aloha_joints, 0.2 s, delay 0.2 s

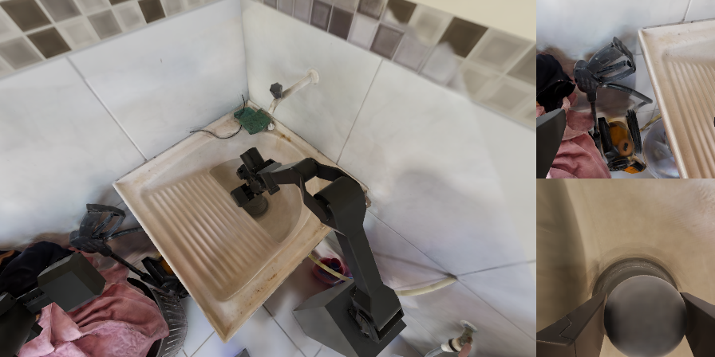R joints 2 135 79 -8 -2 -2, 498 -205 -84, 44 6 -90, 8 -100 -2, 36. L joints -1 69 74 -45 0 -1, 349 222 287, 77 -1 -64, -1 -100 1, 86. Camera 131 -32 637, 44 -29 -85, -55 -83 0
[-0.018, 1.208, 1.293, -0.779, -0.006, -0.014, 1.00, 0.040, 2.350, 1.379, -0.141, -0.043, -0.033, 0.42]

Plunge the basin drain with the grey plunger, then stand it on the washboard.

[-0.018, 1.208, 1.293, -0.779, -0.006, -0.014, 1.00, 0.036, 2.188, 1.445, -0.395, -0.051, -0.030, 0.00]
